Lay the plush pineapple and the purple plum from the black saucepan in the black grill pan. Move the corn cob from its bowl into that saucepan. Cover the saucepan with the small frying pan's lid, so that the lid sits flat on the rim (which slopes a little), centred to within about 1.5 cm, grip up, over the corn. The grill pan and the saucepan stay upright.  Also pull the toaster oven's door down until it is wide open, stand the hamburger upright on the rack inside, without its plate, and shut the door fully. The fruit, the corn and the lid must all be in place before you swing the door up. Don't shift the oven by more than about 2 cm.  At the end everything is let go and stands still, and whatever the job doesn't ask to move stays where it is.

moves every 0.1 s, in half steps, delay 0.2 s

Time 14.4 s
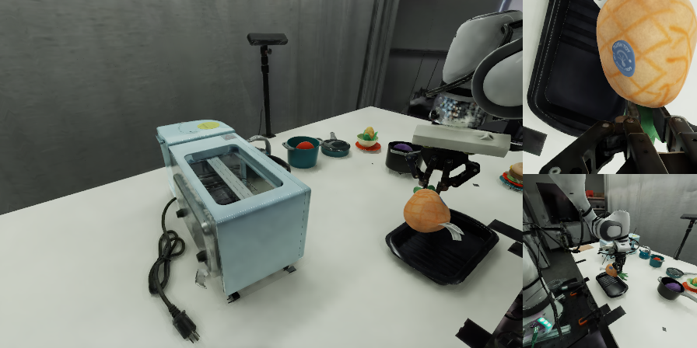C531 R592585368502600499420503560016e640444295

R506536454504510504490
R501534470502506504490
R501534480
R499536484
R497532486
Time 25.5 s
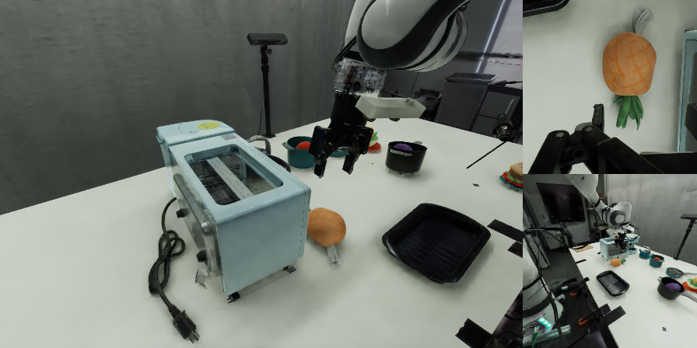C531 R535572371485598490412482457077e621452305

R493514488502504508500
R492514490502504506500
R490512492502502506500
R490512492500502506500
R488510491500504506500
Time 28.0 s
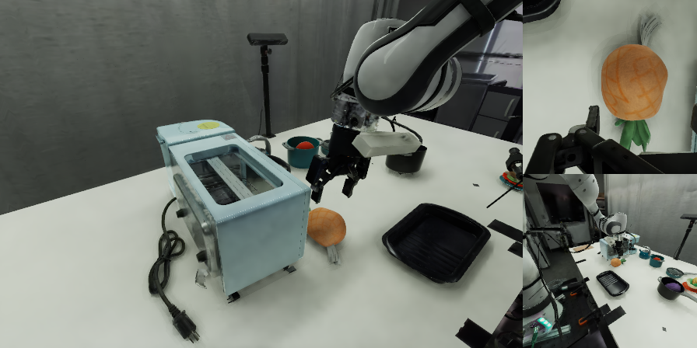C531 R533588368485598492411483457084e615456307

R481558519502504494500
R481552517502504494500
R481550517502504496500
R481548515502504496500
R483538513502504496500
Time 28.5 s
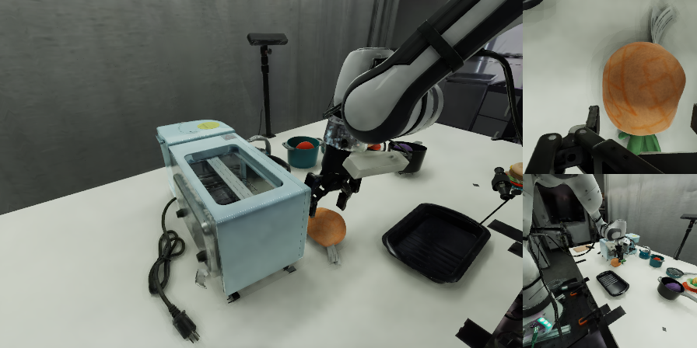C531 R532597369486599493411484457084e610460311

R483536511500504496500
R483534511
R481534511
R481534511
R482536509
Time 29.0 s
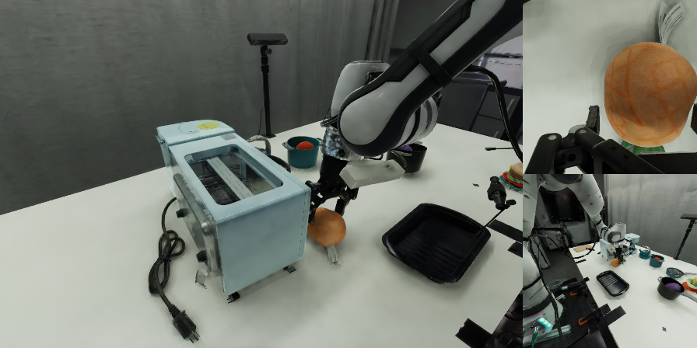C531 R531601369487599493411485457084e608463312

R482536509
R484536509
R486532507
R488528507500506496500
R490526508500506496500
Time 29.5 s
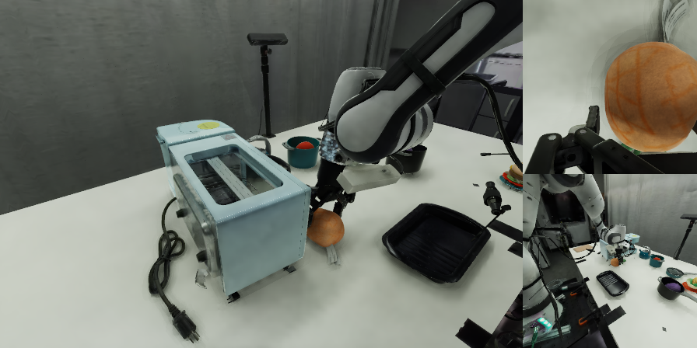C531 R530604369486599494411485456084e606464313

R492526508500506496500
R494526510498506496500
R494524510498504496500
R496522508
R500518508
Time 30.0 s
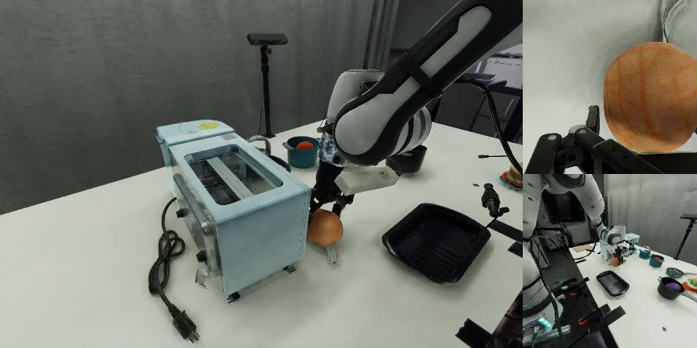C531 R529605369486599494411485458084e605465314

R504512506
R508506506
R510502504
R510498504
R512496503
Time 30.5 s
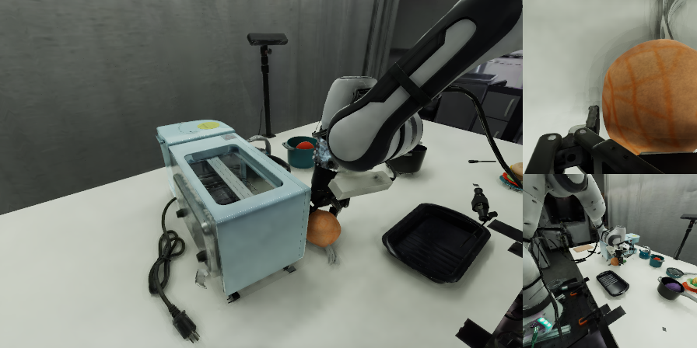C531 R528607370487599494410485458084e604467315

R510496502
R506496500
R504494496
R502494496
R502494496
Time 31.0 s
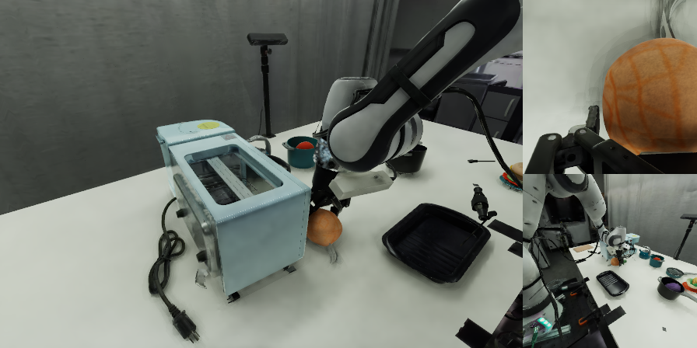C531 R529608370488599494410486458084e604468315

R502494496
R500494496
R500494496
R500494496
R500494496
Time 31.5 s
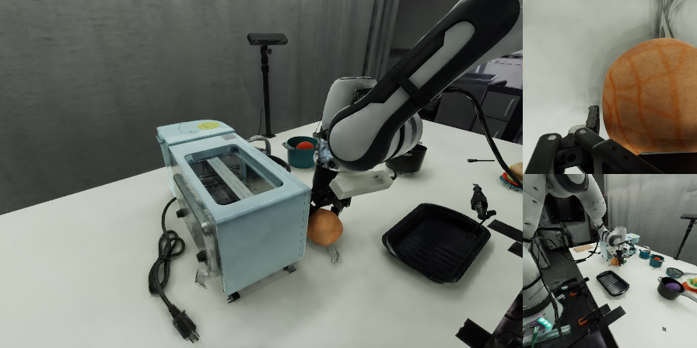C531 R529608370488599494410486458084e604468315

R500494496
R500496498
R498496498
R500496498
hold
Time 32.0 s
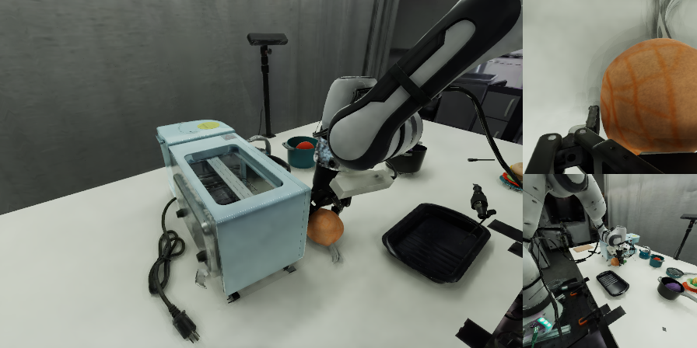C531 R529607370488599493410486458084e604467315

hold
hold
hold
hold
hold
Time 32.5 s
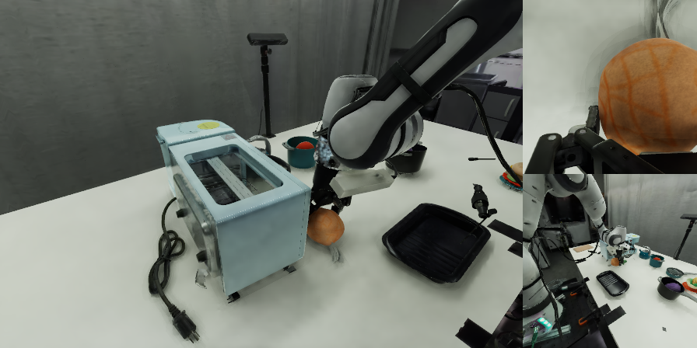C531 R529607370488599494410486458084e604467315

hold
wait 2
R498502500502500502462
R498502500502500502462
R498500500502500502464
R500506502500500500471
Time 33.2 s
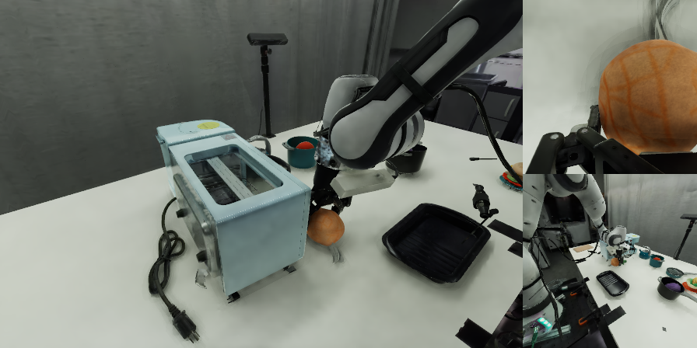C531 R529606370488599493410486458074e604467315

R498506502502500500471
R498506504502500500471
R498506504
R498504504
R498504504
R498504504
